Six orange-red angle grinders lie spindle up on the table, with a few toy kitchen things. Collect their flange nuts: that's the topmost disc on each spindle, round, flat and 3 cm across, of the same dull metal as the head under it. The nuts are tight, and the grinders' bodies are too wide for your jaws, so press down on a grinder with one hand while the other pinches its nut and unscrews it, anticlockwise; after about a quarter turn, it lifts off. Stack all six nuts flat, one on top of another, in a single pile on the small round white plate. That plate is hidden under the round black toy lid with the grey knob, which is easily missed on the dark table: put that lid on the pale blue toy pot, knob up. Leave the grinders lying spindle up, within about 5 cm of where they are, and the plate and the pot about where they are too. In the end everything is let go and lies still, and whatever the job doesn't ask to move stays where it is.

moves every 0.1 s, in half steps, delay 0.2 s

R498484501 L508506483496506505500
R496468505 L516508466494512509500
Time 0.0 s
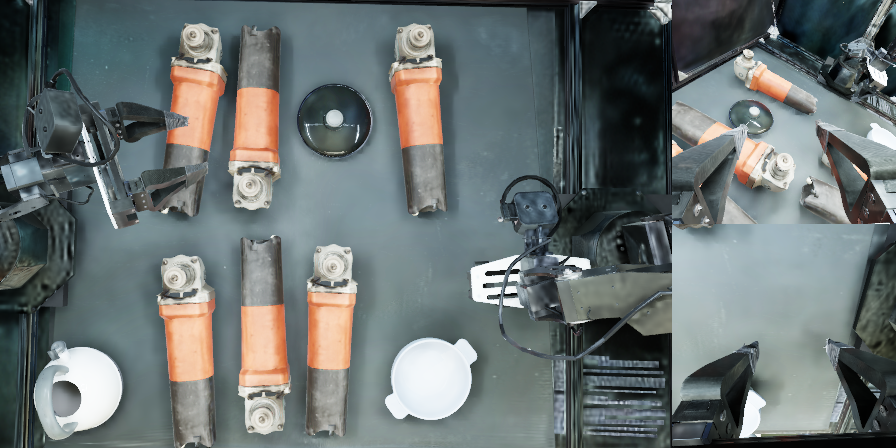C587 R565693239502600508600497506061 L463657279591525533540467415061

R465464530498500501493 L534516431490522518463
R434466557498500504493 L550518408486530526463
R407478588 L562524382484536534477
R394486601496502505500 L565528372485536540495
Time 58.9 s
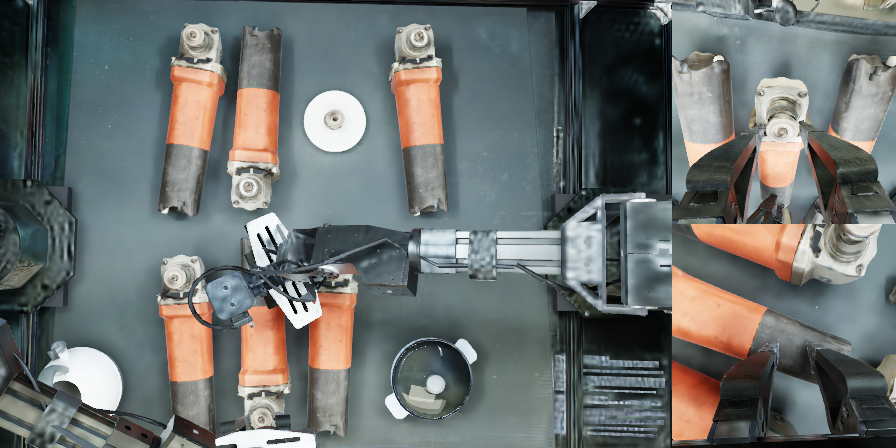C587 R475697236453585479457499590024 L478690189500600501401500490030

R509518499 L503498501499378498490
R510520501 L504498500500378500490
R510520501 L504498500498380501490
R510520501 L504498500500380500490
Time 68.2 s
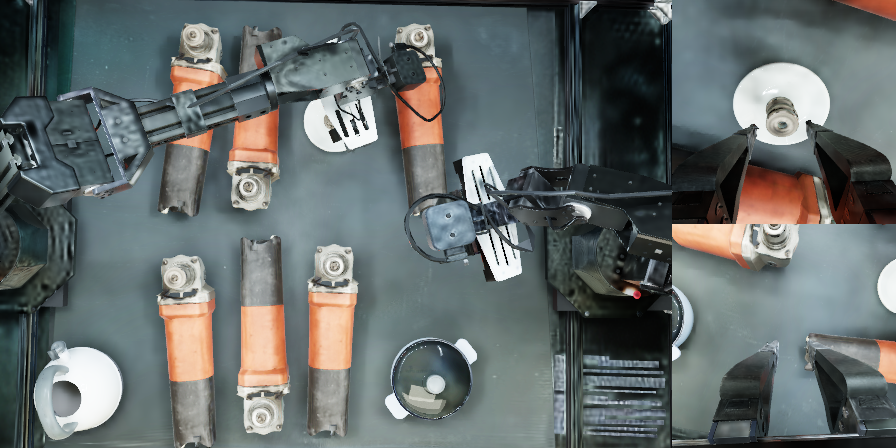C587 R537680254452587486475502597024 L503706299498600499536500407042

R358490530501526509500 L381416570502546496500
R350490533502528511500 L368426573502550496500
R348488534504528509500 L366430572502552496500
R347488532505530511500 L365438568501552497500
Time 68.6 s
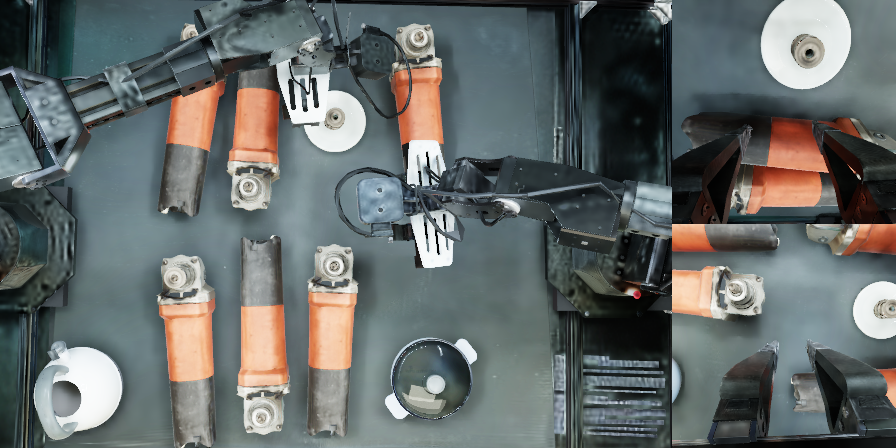C587 R515680260450586494493503600024 L487693307499600499506499400054

R348486529505532511500 L364444566501550497500
R346484528506530513500 L379470556501540497500
R346480530508530512500 L398492549501530497500
R349480531508530512500 L442518528502516499500
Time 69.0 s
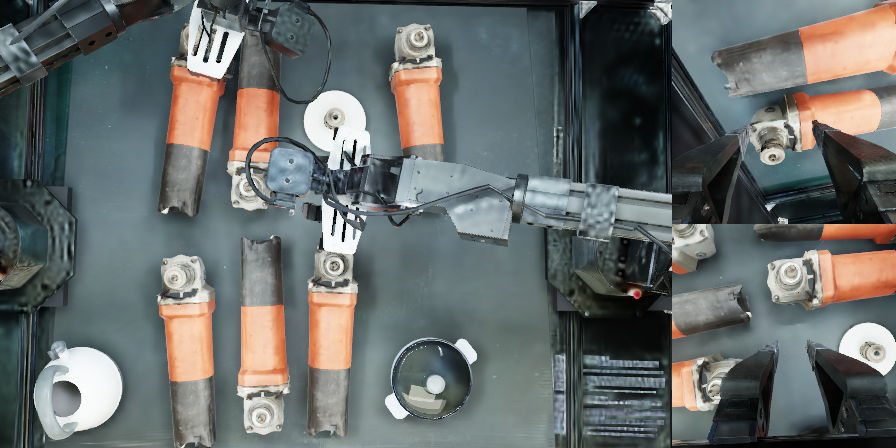C587 R490681267447585506516502599024 L463684319499600499471499404054

R350478530508530512500 L473532510500508500500
R351488527508528512500 L494530502
R354498528506528510500 L500524500
R389516517506522510500 L500516500
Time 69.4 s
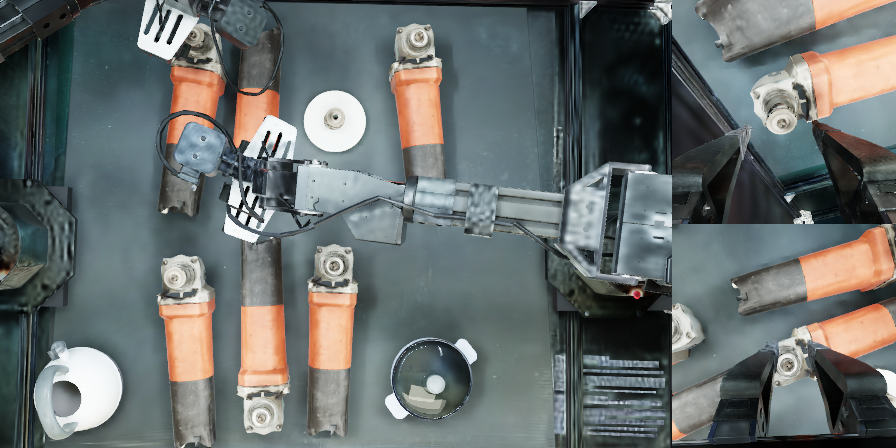C587 R464683274448583520537501593024 L453687324500600500461500408054

R423530509506518510500 L499512498
R455520500506510510500 L501508497
R474508493504506509500 L501508497
R482488490504502509500 L499508498
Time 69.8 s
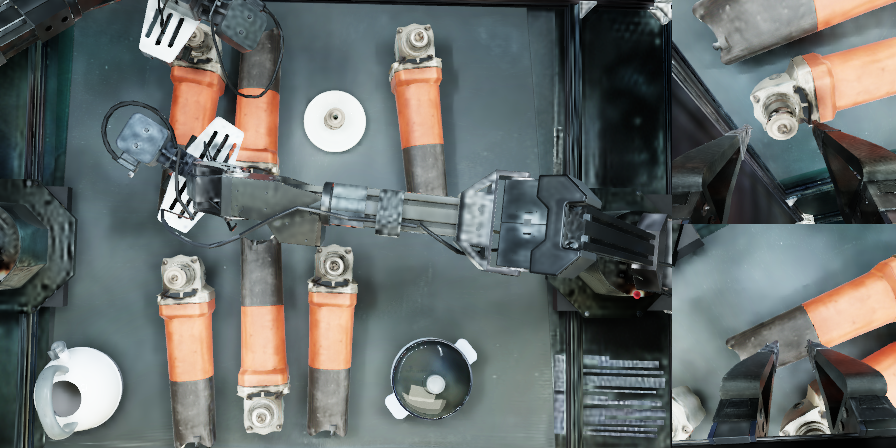C587 R448694279451582529551500586024 L453688324500600501461501408054

R486482490504498509500 L499508498
R489484490504498507500 L499506498
R491484489503498505500
R494482490
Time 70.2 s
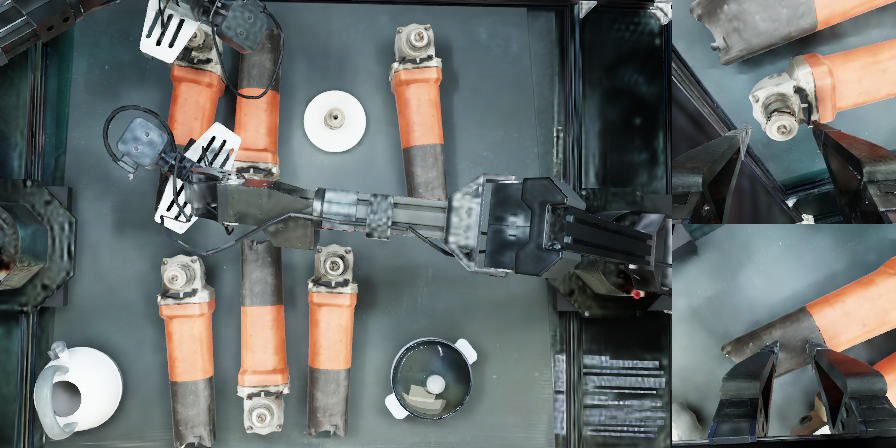C587 R446697279450580532553500585024 L453689324500600500461500408054

R495484492
R495484492
R495484492
R494484490
R495484492
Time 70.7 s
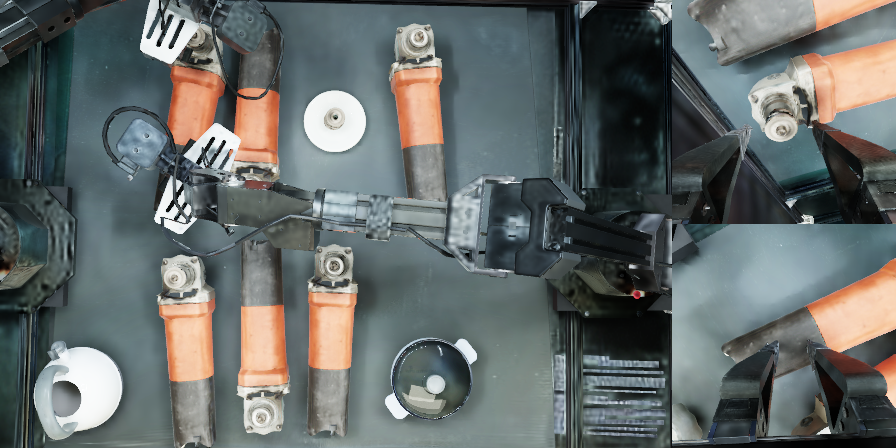C587 R446697279449580532553499585024 L453689324500600500461500408054

R496484493
R497484499
R498486504
R499488503
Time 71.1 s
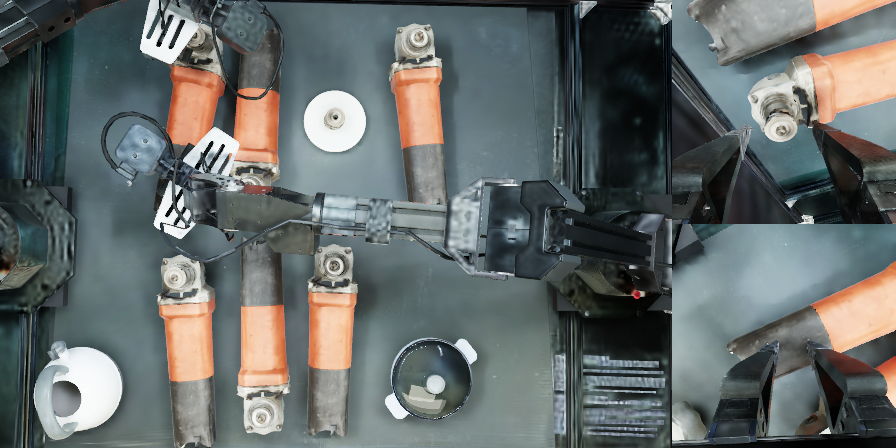C587 R445697277449580532552499585024 L453689324500600500461500408054

R499488503
R499488503
R499488503
R499490503
R499492503
R499496503
R499496503
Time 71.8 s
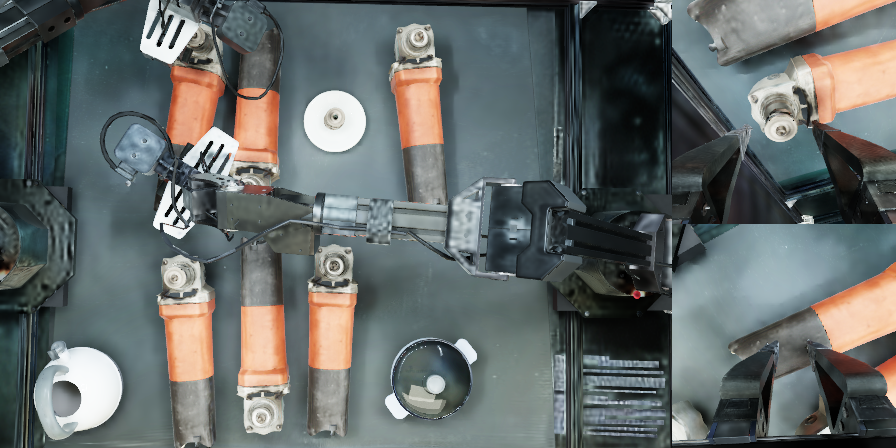C587 R445696277448579532552499585024 L453689324500600500461500408054

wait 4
R499512503 L501500502502500499489
R498522501 L501502502500500500489
R503530501 L501502502500500500486
R510540501 L501500502500500500491
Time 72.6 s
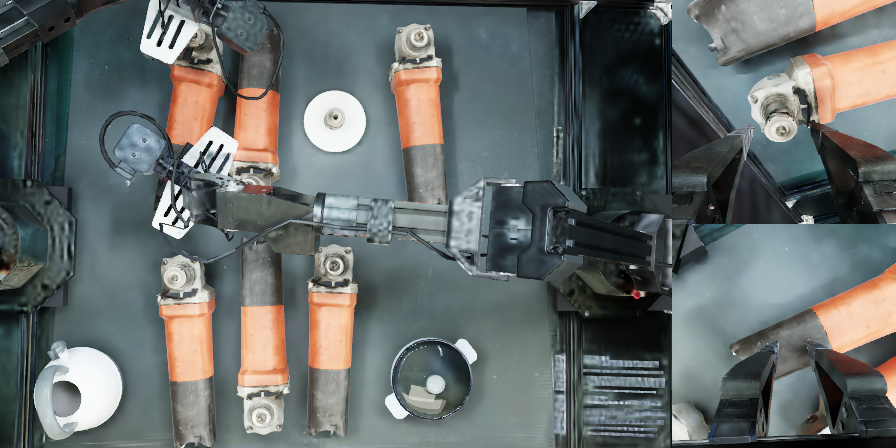C587 R444695277447579532552500585024 L453689324500600500461500408048

R510536501 L500502500500500500460
R507524500 L501500502500500500463
R508524502 L500500500500500500471
R508524502 L500502500500500500471
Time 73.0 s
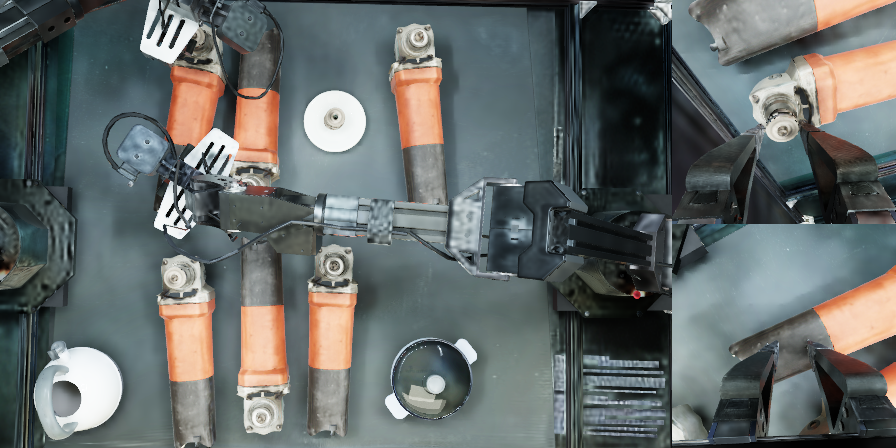C587 R444697277446578532552501586024 L453689324500600500461500408030

R510526501 L500502500500500500471
R509528499 L500502500500476500490
R509526499 L500502500500454500490
R507524500 L502502499500418500490
R506520501 L500502500500392500490
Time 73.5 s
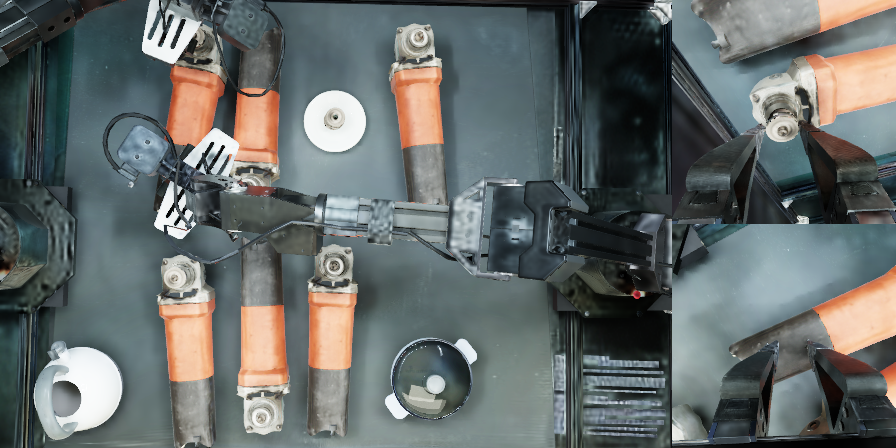C587 R444697277446578532552501586024 L453689324500600500468500405030

R506520501 L500500500500382500490
R506520501 L501502502499380498490
R506520501 L501500502499380498490
R506520501 L501500502498380501490
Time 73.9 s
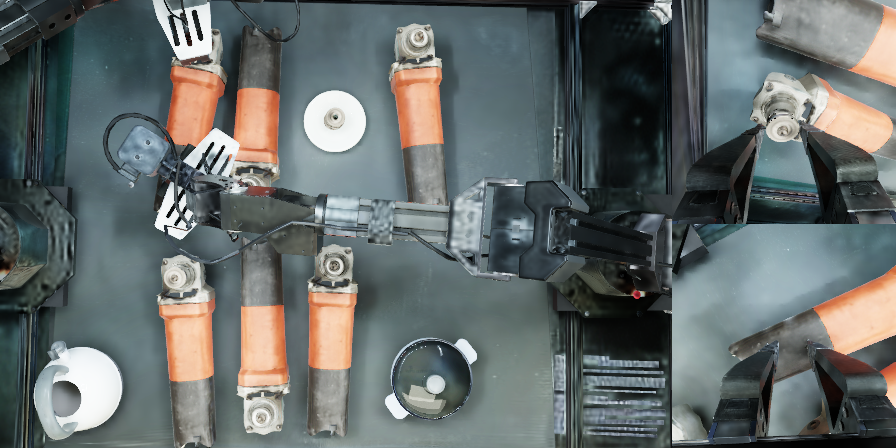C587 R444697277446578532552500586024 L453689324500600501535500406030

R506516501 L499500503498380501490
R504520500 L498502504498380501490
R506518501 L498500504500380500490
R506520501 L498504504500378500490
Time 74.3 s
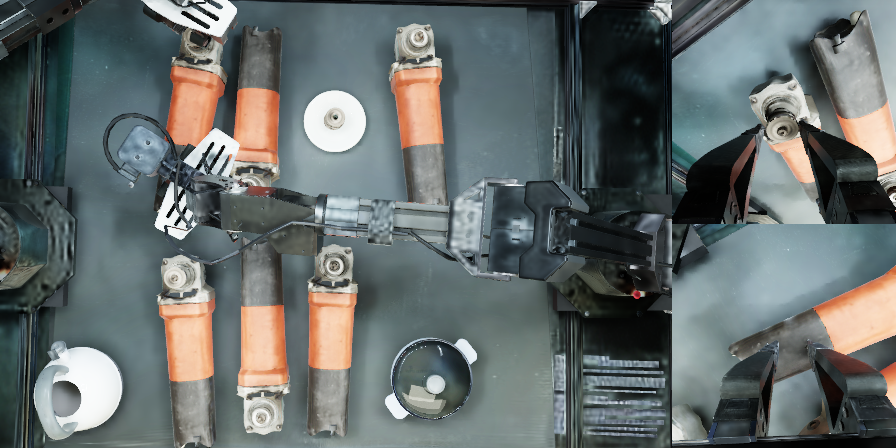C587 R444697277446578532552500586024 L453689324500600500591500458030

R506520501 L495510503498400501490
R506516501 L495508503499424503490
R504518500 L496506500499458503490
R506518501 L494500502501484502490
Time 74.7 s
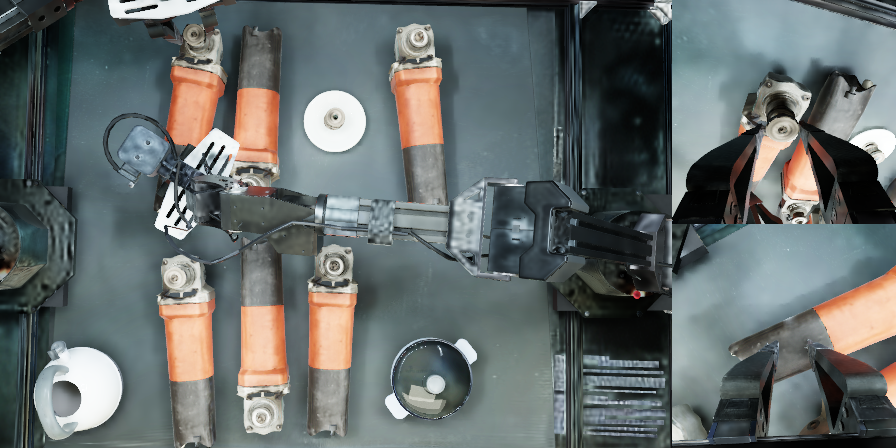C587 R444697277446578532552500586024 L454688324501600499596499527030

R501504502 L496488500
R498488501 L496474500
R497480502 L494470502
R495468503 L496464500
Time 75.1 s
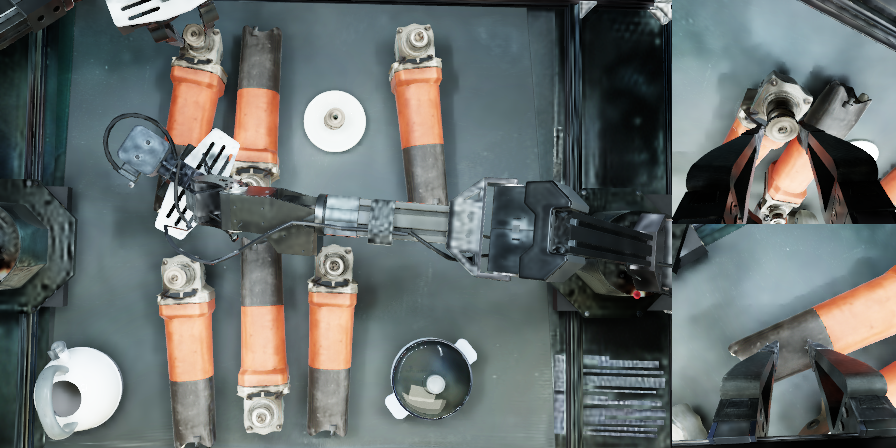C587 R445697277447578532552500586024 L454688324501600499593500538030

R492468503 L498470504
R489470502502500506500 L500476504
R488472503502498506500 L503480508
R488472503502498506500 L503480508
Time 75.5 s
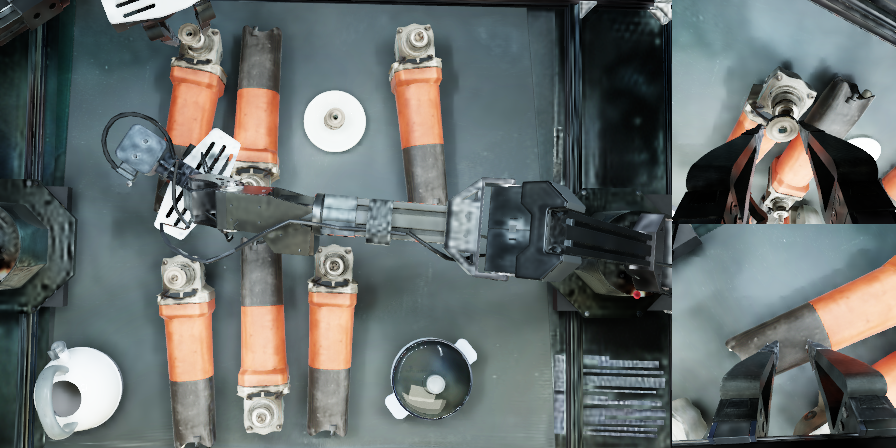C587 R446697277450581532552499585024 L452685323499600497593502538030

R488474503500500507500 L504480509505498497490
R488472503501500509500 L502486506
R492480503 L500492504
R494480502 L499496503
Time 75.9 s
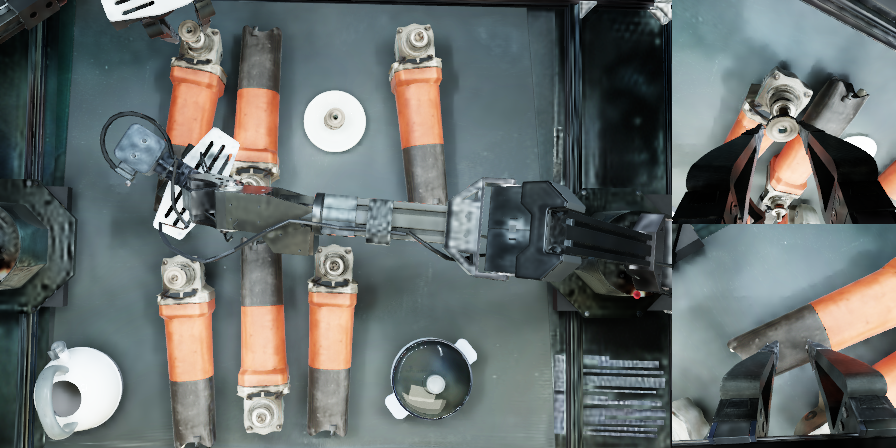C587 R446696277450580531552499585024 L453684324500600499592501538030

R497484502
R498486501
R498486501
R497486499
R498490501
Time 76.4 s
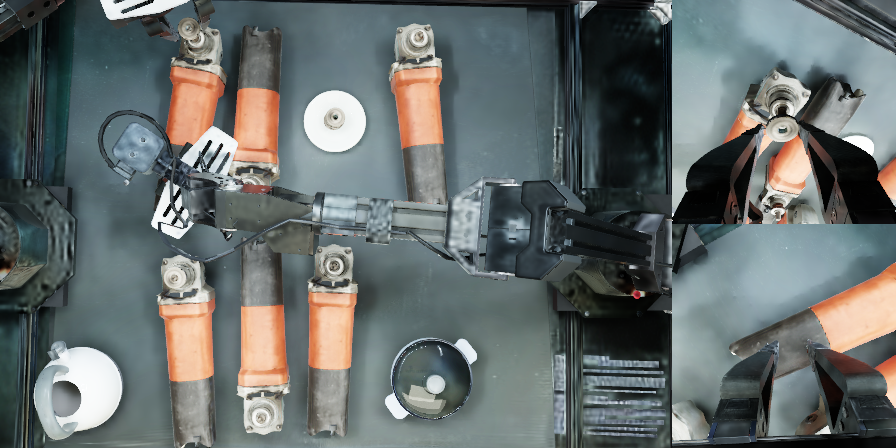C587 R445695277448579532552500585024 L453683324500600500592500539030

hold
hold
hold
hold
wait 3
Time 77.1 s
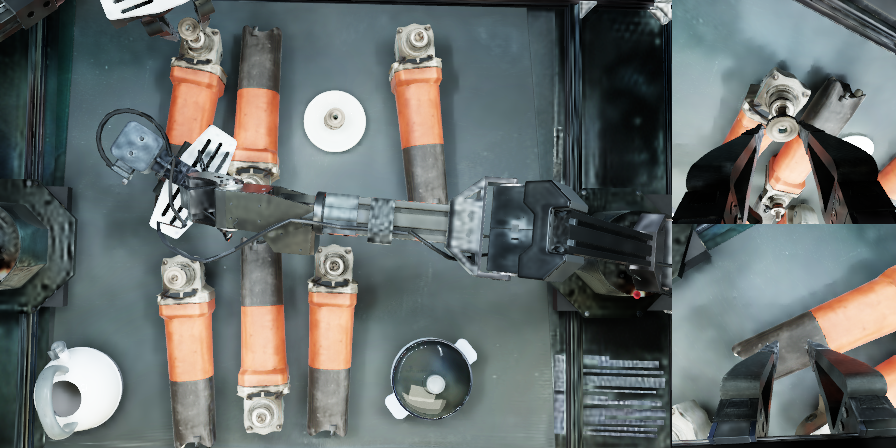C587 R444693277447579532552500585024 L453683324500600500592500539030

R500482500502498499500 L508494497500506500490
R501464497 L516486492500512500490
R502444470499492498500 L548492479500536500490
R504432440499486498500 L578506462500558500490
R504448392500480500500 L602522448498576501490
R504468348500474500500 L611530440498586501490
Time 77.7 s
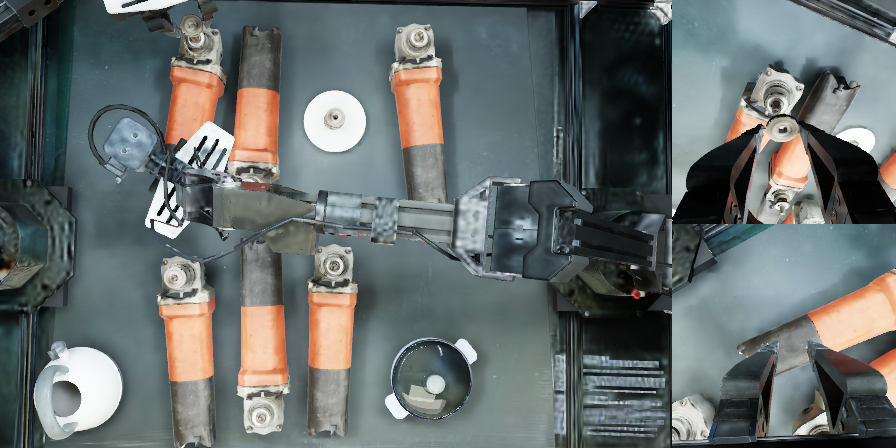C587 R445687277447579531551500586024 L456681323501600500596499528030

R507498322499470498500 L608532442498590501490
R511516322500470496500 L604534447499590503490
R513522332500472496500 L602532448499588503490
R516524337501472497500 L600532448499590503490
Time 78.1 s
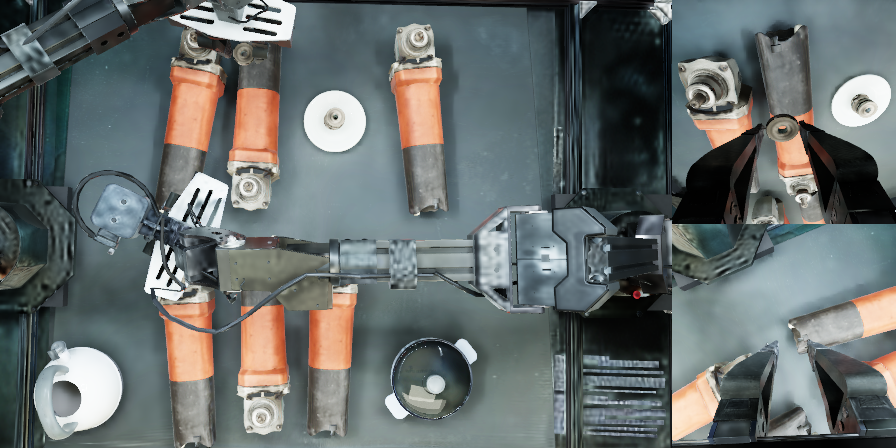C587 R445679254442578523538501592024 L474684315500600500597500476030

R516524337501472497500 L603534446500590500490
R515524335502470496500 L606538446500590500490
R515526335501472494500 L597544447500578500490
R514530334501474494500 L586548452498566501490
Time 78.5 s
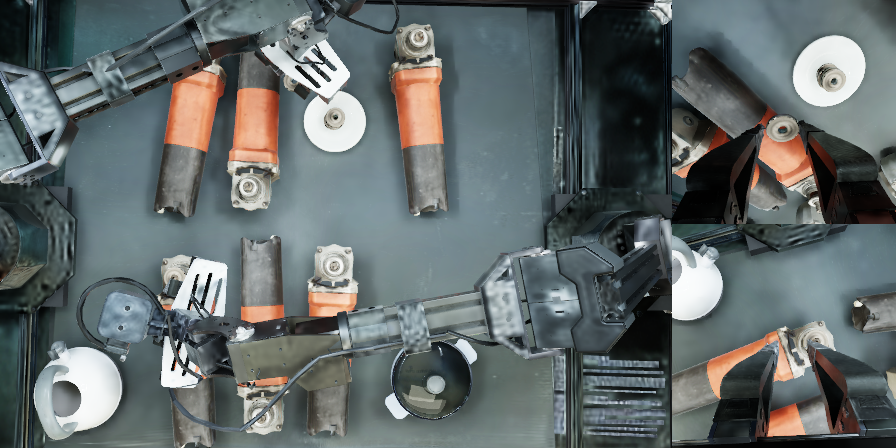C587 R446680230439578515525501597024 L489688308500600500574500433030

R513544347501476494500 L553548468498544501490
R513550358501478494500 L528544480499524498490
R511558403503484493500 L514534489499512498490
R508564445504490495500 L506530491500506500490
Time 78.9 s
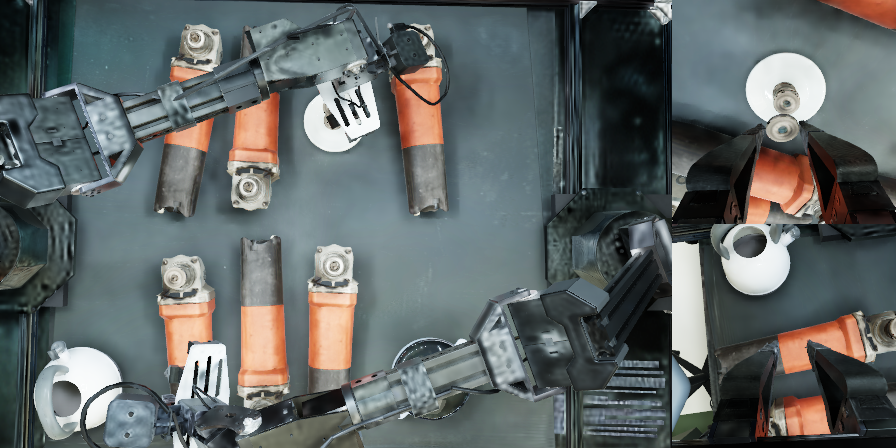C587 R448679203437578506511501599024 L503696301499600500541500409030

R505558478504496495500 L499524491
R503546491 L499518491
R506544494503498493500 L501514490
R508544495502498492500 L501514490
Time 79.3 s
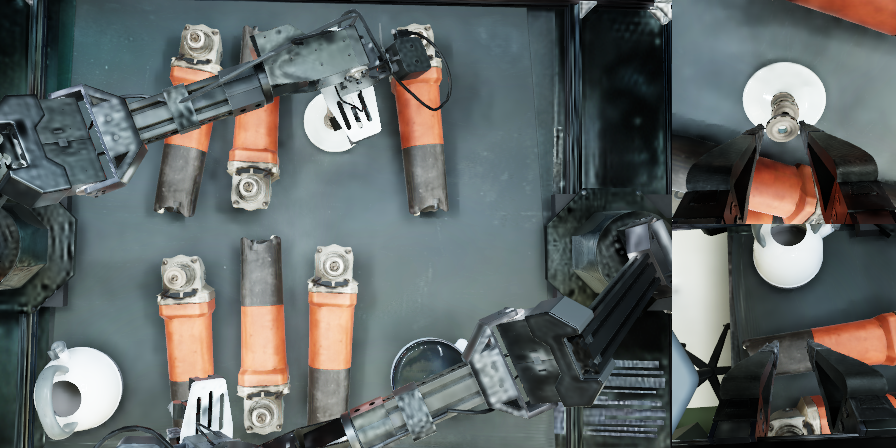C587 R449683191436577502504501600024 L504699301501600501538500407030

R507540493503498493500 L501512490
R507542496503500493500 L501510490
R507536496503498493500 L499508491
R506522494 L502506492
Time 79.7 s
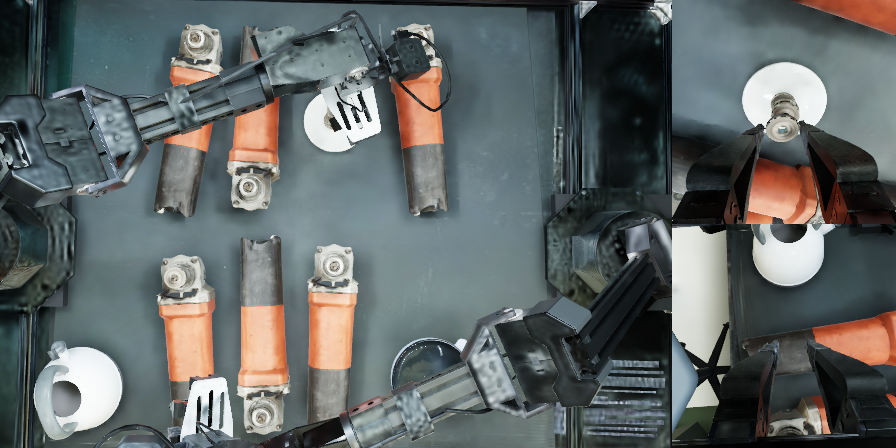C587 R449684191437577501504501600024 L504700301501600501538500407030

R504510495 L503504493
R504506495 L500504496
R502502496
R502502496
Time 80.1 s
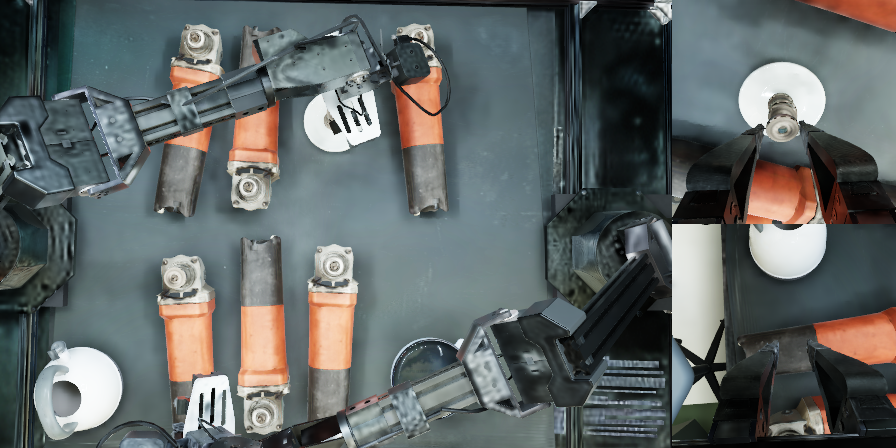C587 R449688191439579502504500600024 L504701300500600500537500407030

hold
L501496502
hold
L500496500
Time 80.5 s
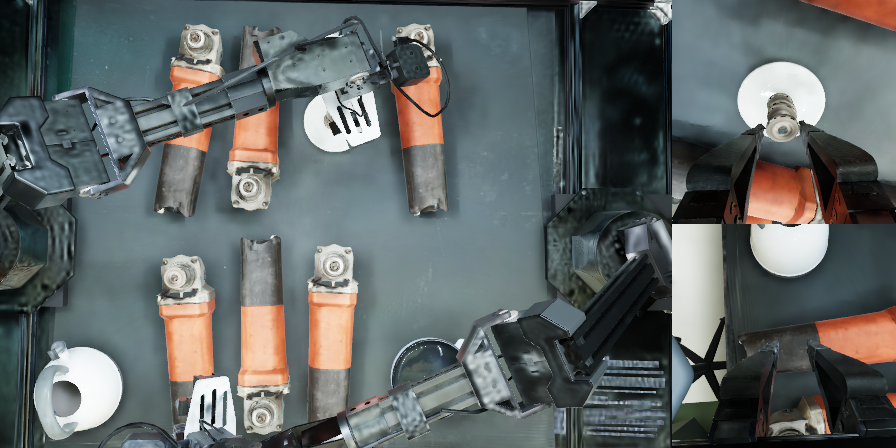C587 R450689190439579502503500600024 L504702300500600500536500407030

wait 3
R498496501
R501498497
R500498500
L501502502
L501508502
L502512499
L499514498
L500510500
L502506499
L499506498
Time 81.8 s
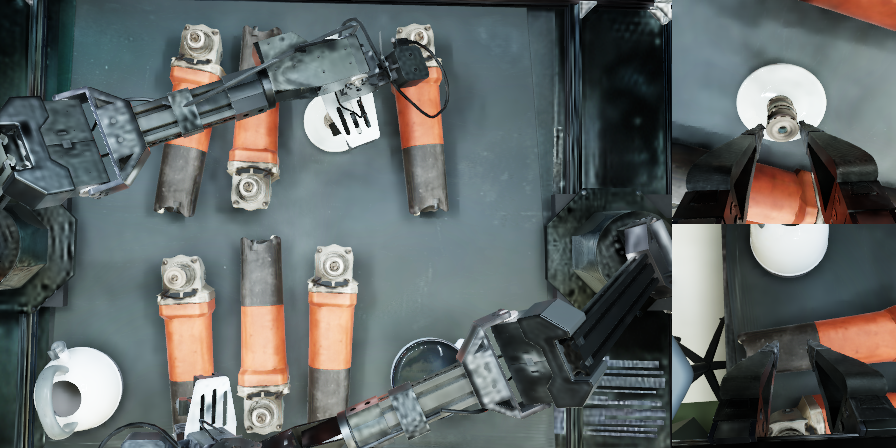C587 R450689190439579502503500600024 L504703300500600500536500407030

L500506500
L500504500
L500504500
L500504500
hold
L500504500
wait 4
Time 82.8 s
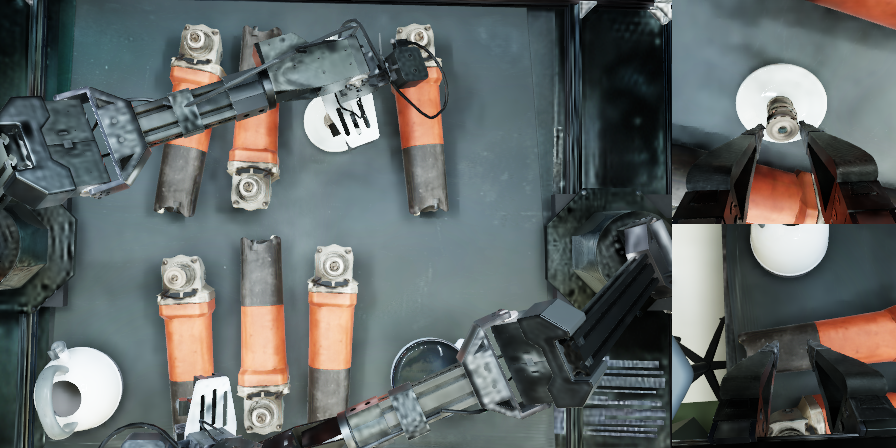C587 R450689190439579502503500600024 L504703300500600500536500407030

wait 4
L498500501500500500514
L500500500500500500514
L500498500500500500512
hold
hold
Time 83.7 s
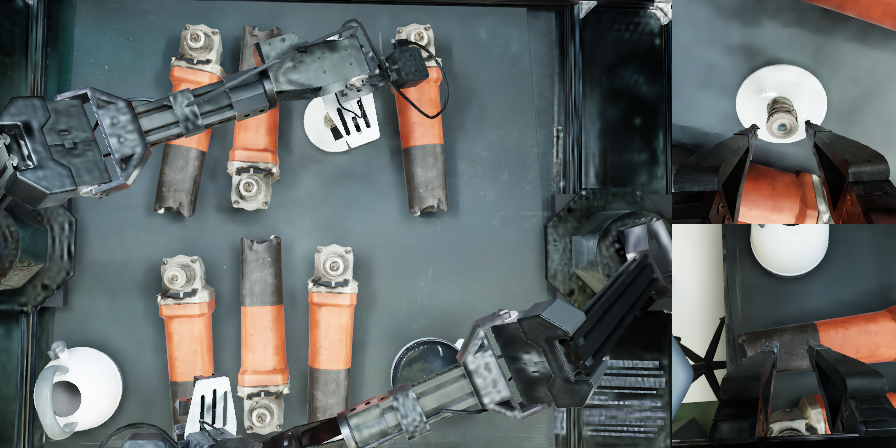C587 R450689190439579502503500600024 L504704300500600500536500407041

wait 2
R500510500 L500480500500504500500
R498520501 L500460500500508500500
R499532503 L488422489499526498512
R504544502 L477390472501544497512
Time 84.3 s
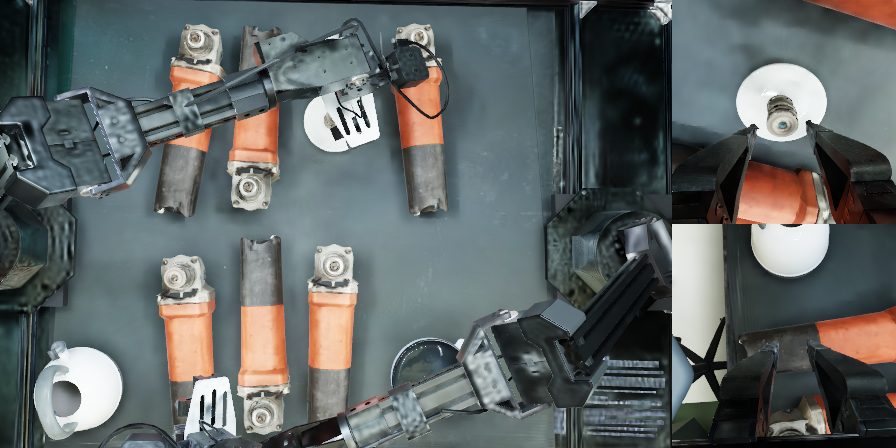C587 R449688190439579502503500600024 L504702300499600500535500406042

R506544501 L448386438501560497507
R506538501 L421406406501572497500
R507536503 L403442386500580500500
R505534504 L394468380500584500500
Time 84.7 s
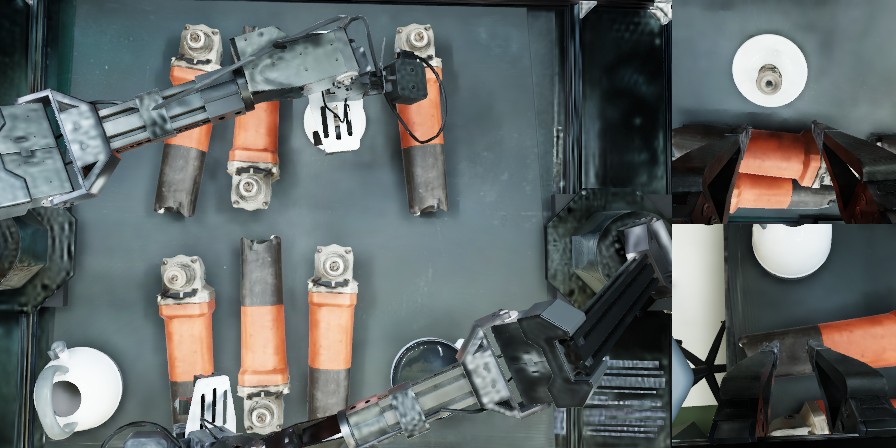C587 R449691190437578501503501600024 L498687294499600500506500400054

R507530503 L390484381500586500500
R507528503 L388490382500588500500
R507528503 L386494383500588500500
R507530503 L386498383499586503500
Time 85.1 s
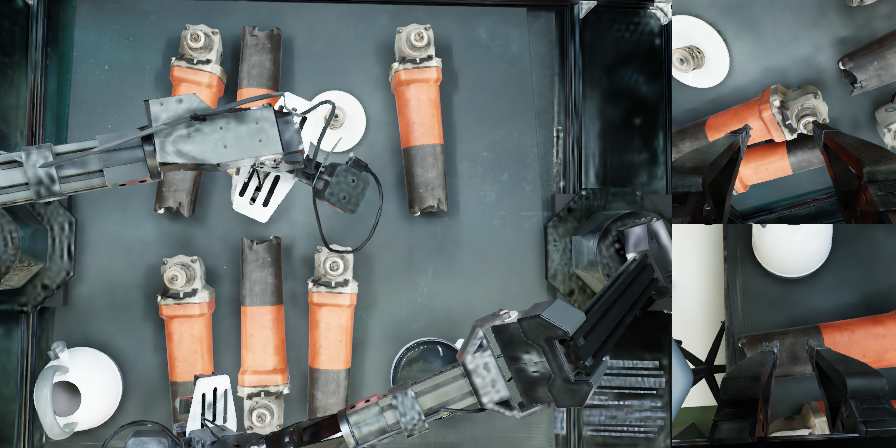C587 R449691190437578501503501600024 L481680273500600500453500412054

R505524504 L386504383499582503500
R503516501 L384508382500578504500
R503508501 L396524398500566504500
L409542411500556504500
